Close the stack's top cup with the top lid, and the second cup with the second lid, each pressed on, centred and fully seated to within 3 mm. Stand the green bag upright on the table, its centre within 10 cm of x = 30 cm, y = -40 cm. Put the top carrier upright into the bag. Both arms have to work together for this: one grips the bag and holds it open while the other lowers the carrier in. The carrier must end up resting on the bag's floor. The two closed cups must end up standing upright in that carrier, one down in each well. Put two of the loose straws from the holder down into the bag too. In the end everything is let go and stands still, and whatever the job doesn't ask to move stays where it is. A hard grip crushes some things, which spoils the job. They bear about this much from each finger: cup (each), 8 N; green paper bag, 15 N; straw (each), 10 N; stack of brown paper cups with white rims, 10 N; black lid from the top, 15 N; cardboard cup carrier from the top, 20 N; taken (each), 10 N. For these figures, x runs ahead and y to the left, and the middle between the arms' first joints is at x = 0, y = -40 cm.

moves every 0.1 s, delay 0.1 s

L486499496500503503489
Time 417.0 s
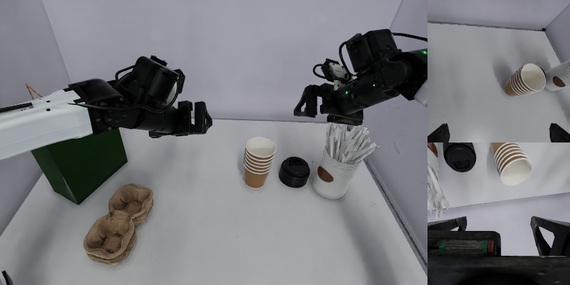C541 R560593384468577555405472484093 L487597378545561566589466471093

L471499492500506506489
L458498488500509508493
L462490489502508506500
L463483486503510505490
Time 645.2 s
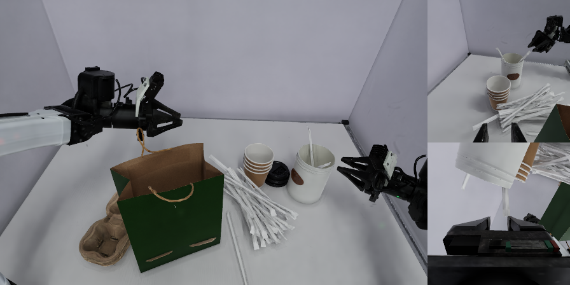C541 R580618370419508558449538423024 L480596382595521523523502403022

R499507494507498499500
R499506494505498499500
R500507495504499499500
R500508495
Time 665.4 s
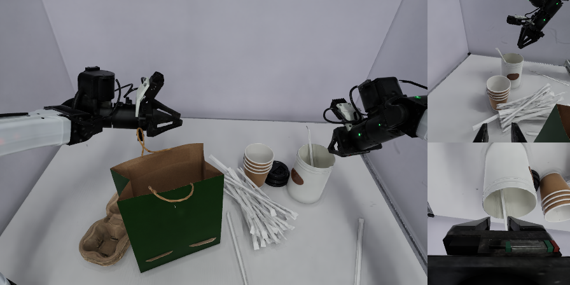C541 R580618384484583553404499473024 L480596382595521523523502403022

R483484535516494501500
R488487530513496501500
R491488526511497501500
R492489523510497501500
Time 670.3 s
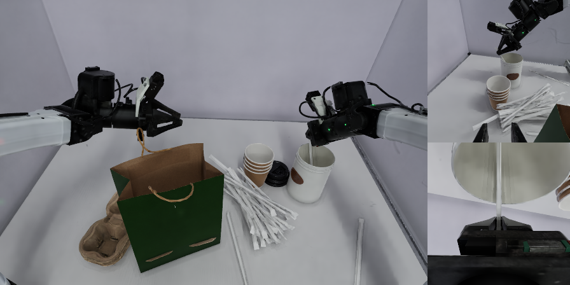C541 R571624405478573565406502466005 L480596382595521523523502403022

R501504498
R501504498
R501504498
R501504498
R501504498
R501504498
R501504498
R501503498
R501503498
R500503497
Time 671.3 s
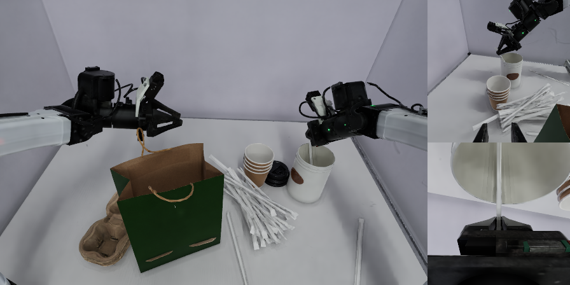C541 R571624405479572566406502467005 L480596382595521523523502403022

R500503497
R501503498
R501503498
R500503498
R500503498
R501503498
R501503498
R500502498
R500502498
R500502498
hold
R500498502
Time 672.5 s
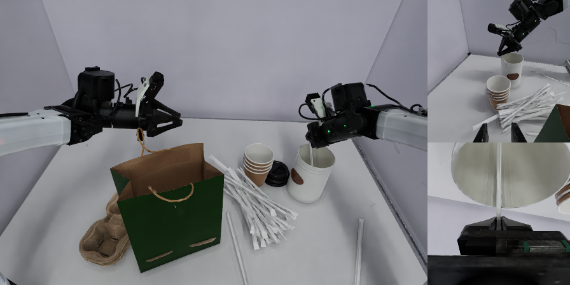C541 R571625404479574564406502467005 L480596382595521523523502403022

R499489505
R497481508
R496469508503500501500
R496456509506501502500
R497441503513502504500
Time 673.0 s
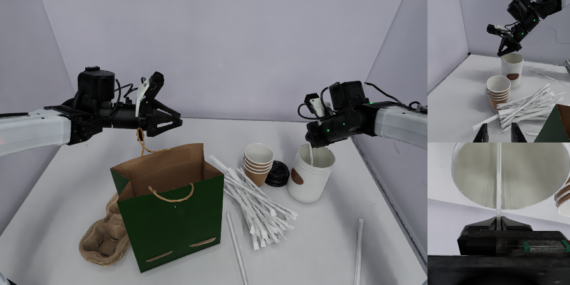C541 R571625404480576562406502466005 L480596382595521523523502403022

R499431497518504505500
R501422489523506506500
R501428491522505506500
R502428490523505507500
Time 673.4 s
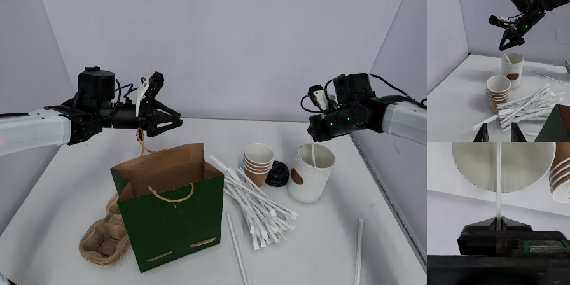C541 R570616401480572567405503468005 L480596382595521523523502403022

R504429493523506507500
R506428489523506507500
R508418487525506508500
R506427492522504507500
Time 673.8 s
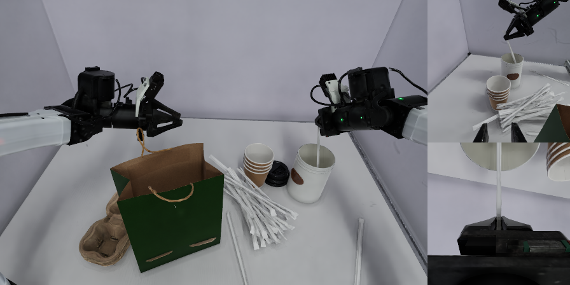C541 R571604397480562576404503472005 L480596382595521523523502403022

R508426491522504508500
R509428489520504508500
R511422486521505509500
R510429488519504507500
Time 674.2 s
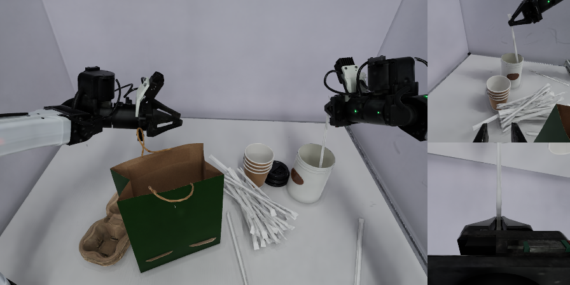C541 R572591394480552583403502475005 L480596382595521523523502403022

R514437479517506508500
R518445470514508509500
R520452464511509510500
R523466458507510510500
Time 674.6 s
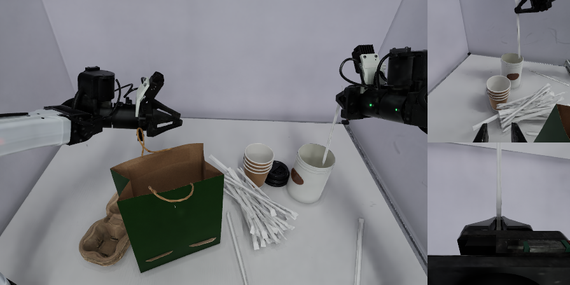C541 R575581388481543588402499480005 L480596382595521523523502403022

R523482457502511510500
R523498457498512510500
R518499468498510508500
R517505470495512507500
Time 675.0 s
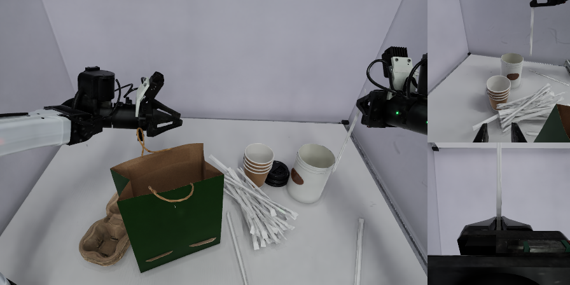C541 R581579376486543589401491489005 L480596382595521523523502403022

R517510472492514506500
R515511475492513505500
R516518476489515504500
R517522479487517504500
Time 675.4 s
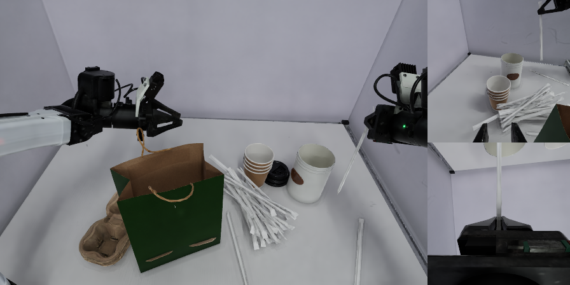C541 R584585368493553585401487500005 L480596382595521523523502403022

R517529481484519503500
R517533483482521502500
R516537486481521501500
R515537487481521502500
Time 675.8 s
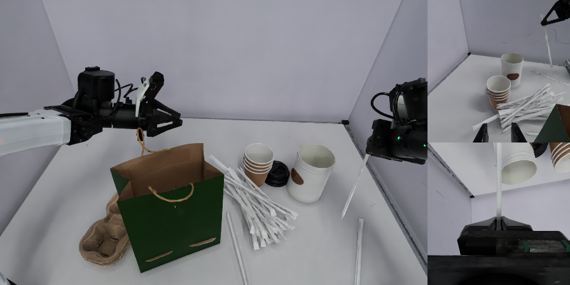C541 R587596363504568573402488517005 L480596382595521523523502403022

R515534488482519503500
R514535489482518503500
R512524492488514503500
R510526493487511504500
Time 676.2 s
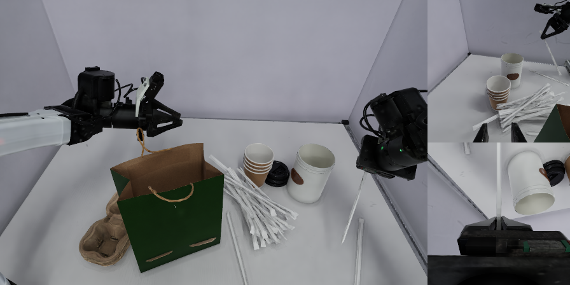C541 R590610359514583554406494534005 L480596382595521523523502403022

R510530493487510506500
R508530495487509506500
R506536495485507508500
R503536497485505510500
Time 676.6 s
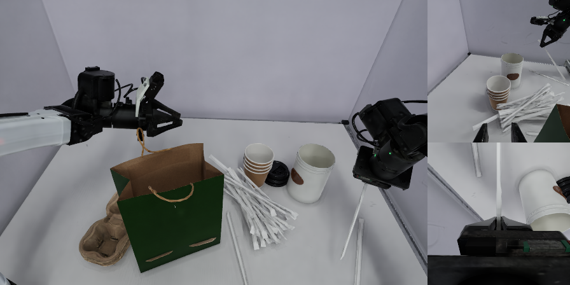C541 R592621357517591539409499542005 L480596382595521523523502403022

R503534498487504510500
R501537498486503511500
R499538500487502511500
R499535503488501511500
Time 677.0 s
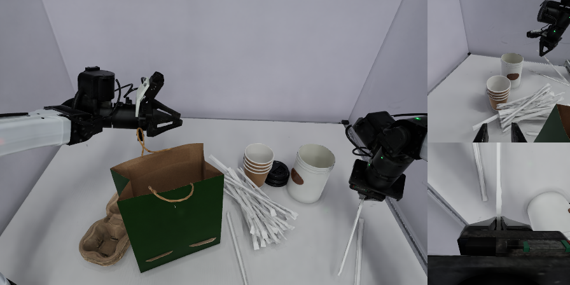C541 R594634354512597520412501548005 L480596382595521523523502403022

R499537504488501512500
R499537505488500512500
R499535505489500512500
R499534505489500511500
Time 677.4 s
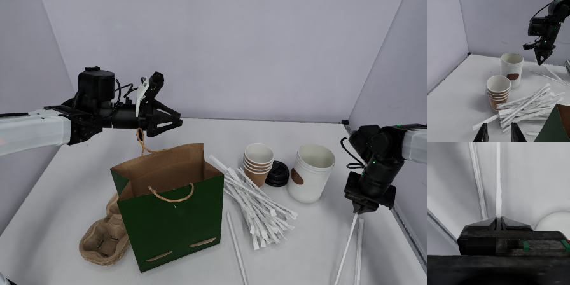C541 R595647352504600501413503550005 L480596382595521523523502403022

R499530505491500511500
R499526505492500510500
R500521505494500509500
R499514506497500507500
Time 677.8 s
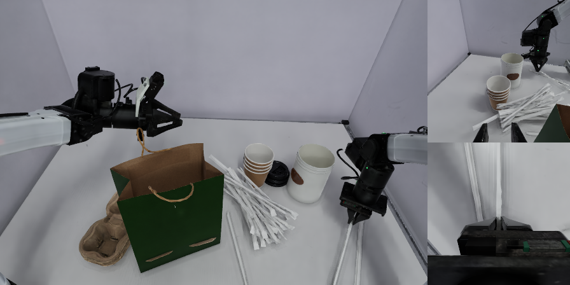C541 R595658352497599488414504551005 L480596382595521523523502403022

R499509508500500506500
R499506509502500505500
R500506508502500504500
R501507506501500504500
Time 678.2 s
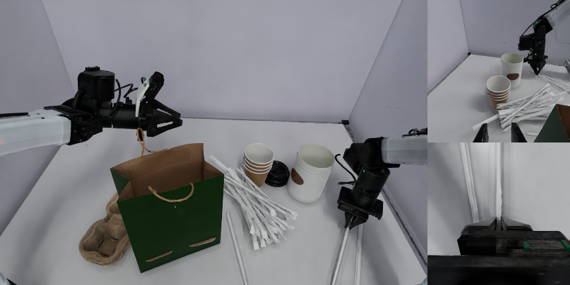C541 R595663352494598484414503550005 L480596382595521523523502403022

R502507505501501503500
R502507505501501503500
R502507505502501503500
R501504506502501503500
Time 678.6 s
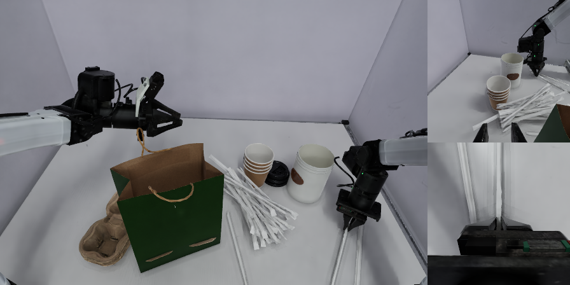C541 R595666352493598483414503550005 L480596382595521523523502403022

R501501506502501502500
R501499506502500502500
R501498506502500502500
R502497506502500502500
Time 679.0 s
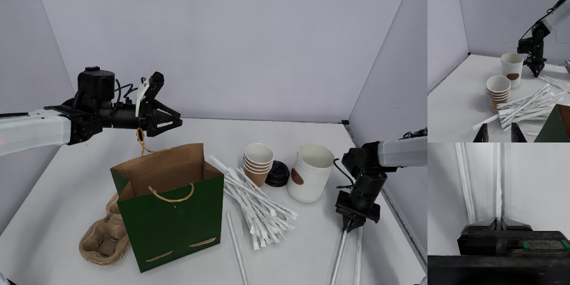C541 R595667352492598482414502550005 L480596382595521523523502403022

R502497506502501502500
R501497506
R501497505
R499497504
R499497504
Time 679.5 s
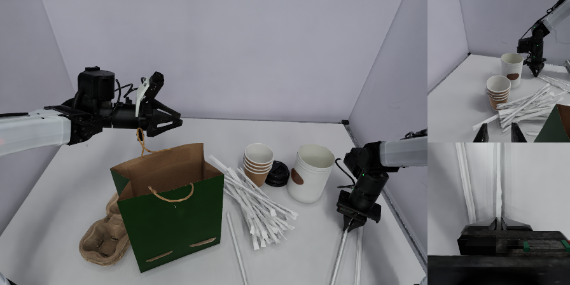C541 R595667352491598483414501551005 L480596382595521523523502403022

R500497504
R500497504
R500498504
R500498503
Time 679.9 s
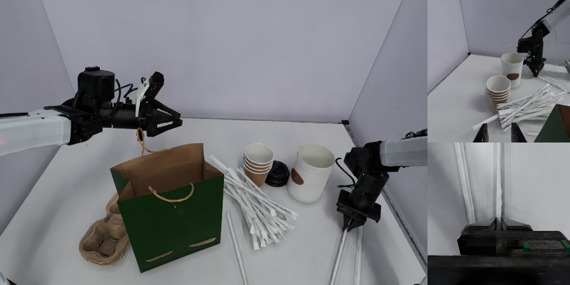C541 R595667353490598483414500551005 L480596382595521523523502403022

hold
hold
hold
hold
R500500499500500500522
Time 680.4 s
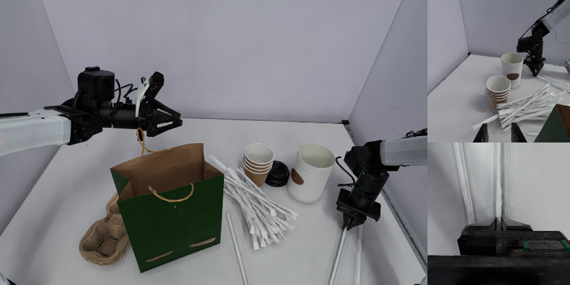C541 R595667353490598484414500551005 L480596382595521523523502403022

R500500499500500500522
R500500499500500500515
hold
hold
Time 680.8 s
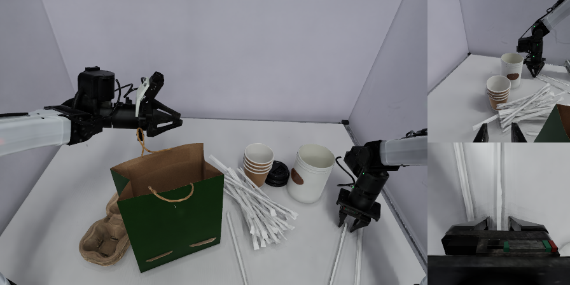C541 R595667353490598484414500551026 L480596382595521523523502403022

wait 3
R500481497503497498500
R500463496506494497500
R500445495510491495500
R500433496512488494500
R498431502512484492500
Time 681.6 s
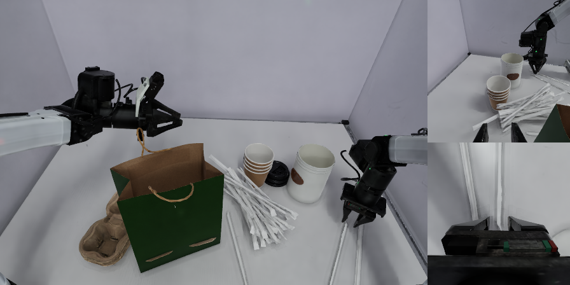C541 R595657354491599491413496549026 L480596382595521523523502403022

R496433507511481492500
R494437512510478491500
R494440515510477491500
R492444525510476492500
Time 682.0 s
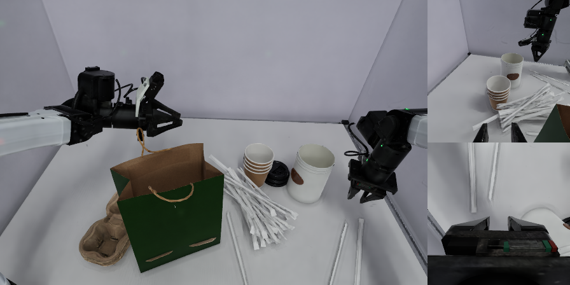C541 R593637359496600505406494533026 L480596382595521523523502403022

R491449533510476492500
R492466540508480493500
R492487543503484493500
R493503541500487494500
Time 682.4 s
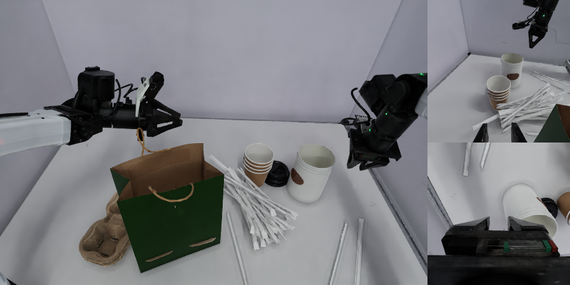C541 R590620370497598518401494514026 L480596382595521523523502403022

R493512542499490495500
R493513541501491496500
R493512536502493496500
R495518525502494497500
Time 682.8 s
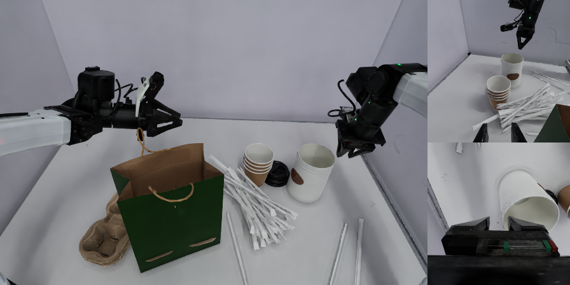C541 R588623382497599517400496506026 L480596382595521523523502403022

R496520516503496497500
R497521511503497497500
R497520507502498497500
R497519506502498497500
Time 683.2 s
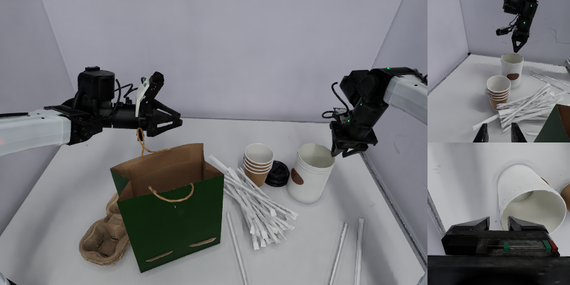C541 R587627386497598517400497503026 L480596382595521523523502403022

R497517506502498498500
R497518505501498498500
R497517504501498498500
R497516504502498498500
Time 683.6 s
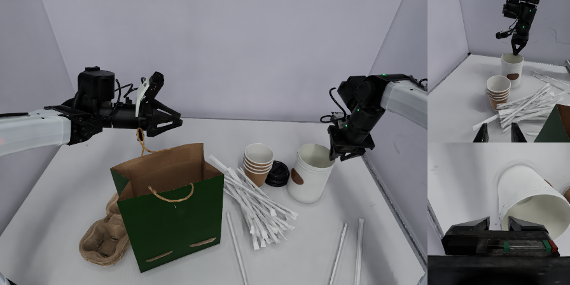C541 R587630386497598517400497503026 L480596382595521523523502403022

R498517504501498497500
R498516503501498497500
R497511504502498498500
R498511503501498498500
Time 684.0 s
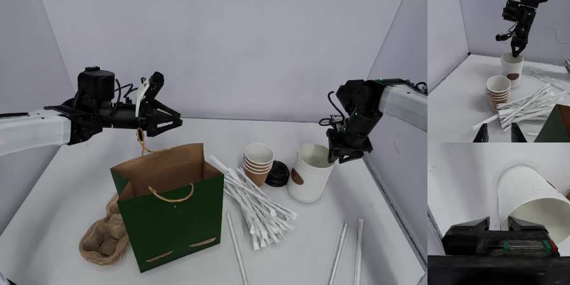C541 R587633386497598518400497503026 L480596382595521523523502403022

R498509503501498497500
R498507503501498497500
R498507502501498498500
R498507502501498498500
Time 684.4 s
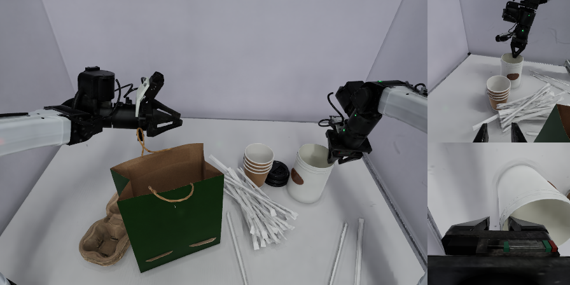C541 R587634387497598518400497503026 L480596382595521523523502403022

R498506502
R498504501
R499502502
R500502500
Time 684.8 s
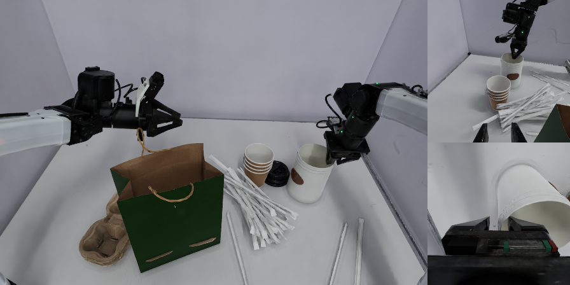C541 R587635387498598519400498501026 L480596382595521523523502403022

R501502500
R501502499
R501502499
hold
R500501499499501500480
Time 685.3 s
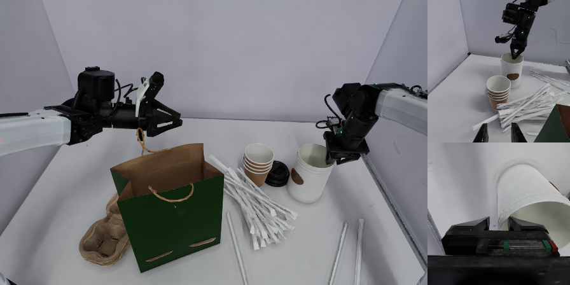C541 R587635387499598519400499501026 L480596382595521523523502403022

R500501499499501500480
R500501500499501500488
hold
hold
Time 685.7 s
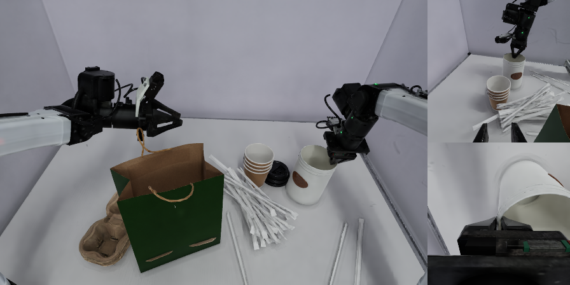C541 R587635387500598519400499501005 L480596382595521523523502403022

hold
hold
hold
hold
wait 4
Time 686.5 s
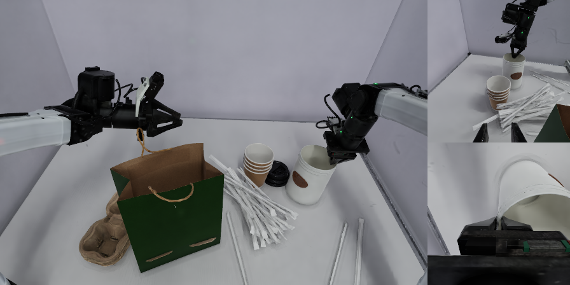C541 R587635387500598519400499501005 L480596382595521523523502403022

hold
R506494500500499500500
R511488501500497500500
R522488506500494500500
R530488510501490500500
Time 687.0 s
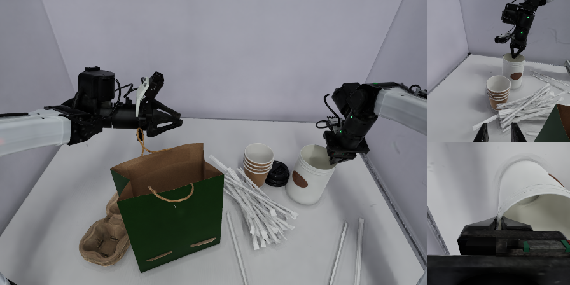C541 R587635388500598518400499501005 L480596382595521523523502403022

R540488513502488500500
R543488515503486499500
R541488516503484499500
R539488517504483499500
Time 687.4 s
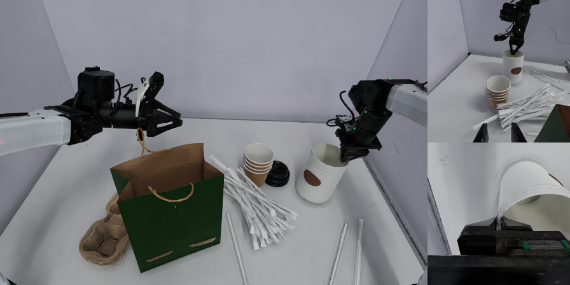C541 R597635391497599515400497494005 L480596382595521523523502403022

R529494513504485499500
R520500508504488499500
R511500504504492499500
R507499504504494498500
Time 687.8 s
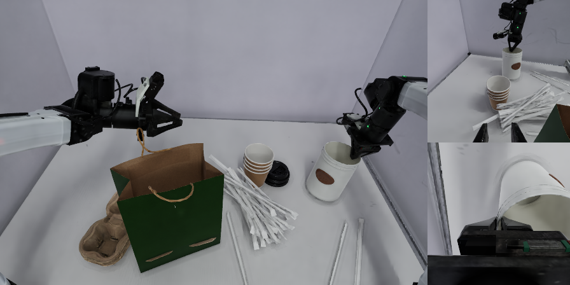C541 R604636394494599515401497484005 L480596382595521523523502403022

R508499504503496498500
R508500504503497498500
R508499504503498499522
R508499504503498499522
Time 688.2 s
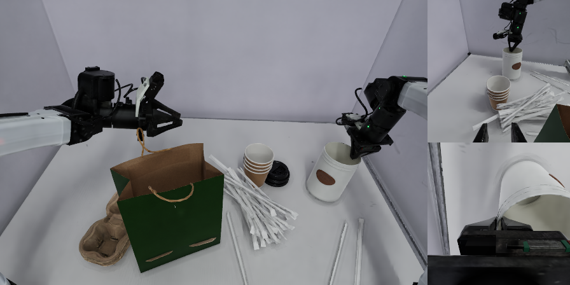C541 R604636394494599516402497481007 L480596382595521523523502403022

R507499503503499499516
R505498502
R502497501
R500495501
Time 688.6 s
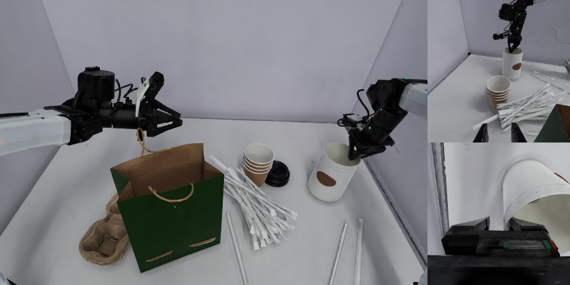C541 R606637395494598517402498480026 L480596382595521523523502403022

R500494500
R500494499
R500481499
R500468499
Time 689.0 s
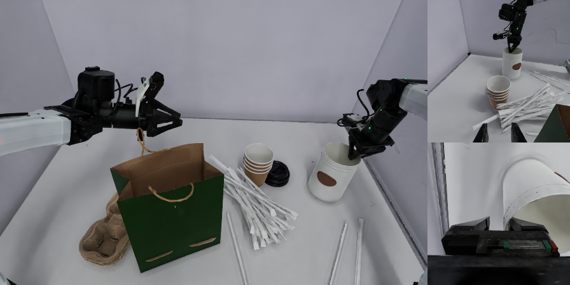C541 R606637395494598517402498479026 L480596382595521523523502403022

R500454500
R500445501
R487457490503500501494
R474475477504499502494
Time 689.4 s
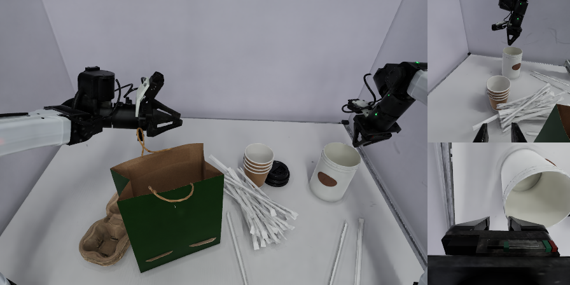C541 R606624398495597523402500479025 L480596382595521523523502403022

R462488468505499503495
R465484476507499503500
R461474486514499503492
R461475491517500504493
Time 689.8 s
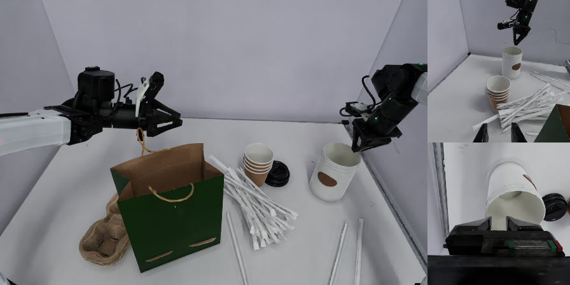C541 R600621388493597524403499477019 L480596382595521523523502403022

R457482485516501504495
R463483489514501504500
R462487495517500505500
R463495498518501505500
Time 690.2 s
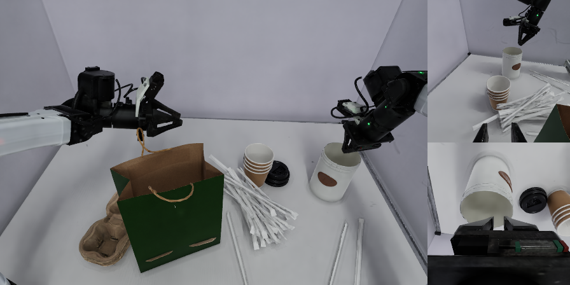C541 R588618382489593535403499475014 L480596382595521523523502403022

R456504496519500505500
R454509503521498506500
R457512511523498507500
R463516518523499508500
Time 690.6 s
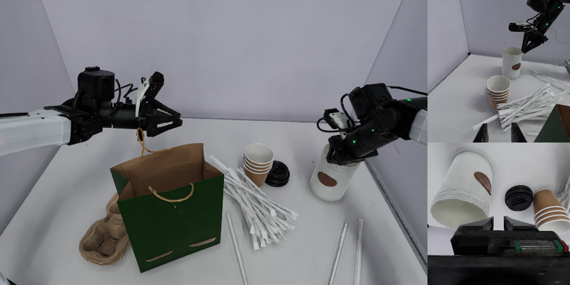C541 R577623377485588546404499471014 L480596382595521523523502403022

R471508520519500506500
R470507523519500507500
R470506525520499507500
R468517523519499507500
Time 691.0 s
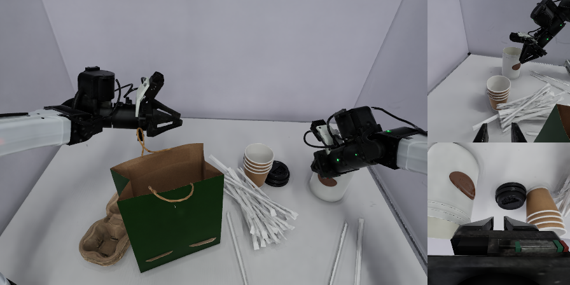C541 R570632379481580556405499468014 L480596382595521523523502403022

R469524526516499506500
R471526533514499505500
R477519532511500505500
R480516532509501504500
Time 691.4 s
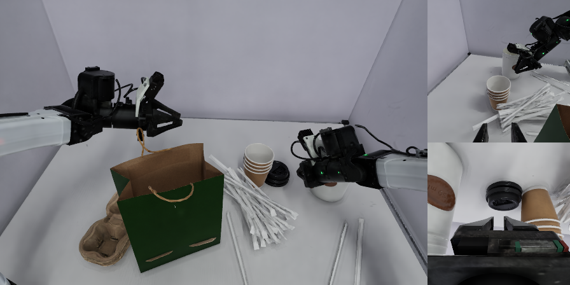C541 R563642384477574563406500466014 L480596382595521523523502403022

R482513530508501504500
R483513529507501503500
R485507523505501503500
R485500522506500503500
